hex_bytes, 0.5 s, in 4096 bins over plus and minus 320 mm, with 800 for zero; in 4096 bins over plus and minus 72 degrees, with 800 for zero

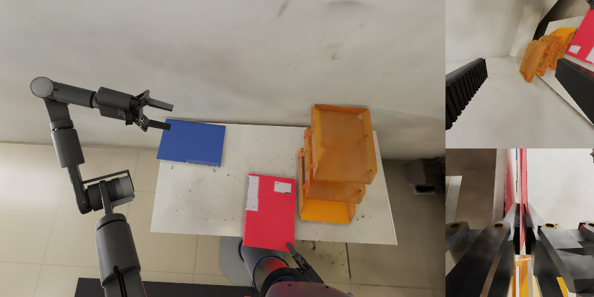R 311 1097 -150, -60 -1 80, 2 -100 0, 4. L -155 565 267, 96 25 -14, -29 90 -32, 74. Camera 1119, 0 96 29, 100 0 0

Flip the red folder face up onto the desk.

8167B37E47FB8107FFB5A80080080080080080000C
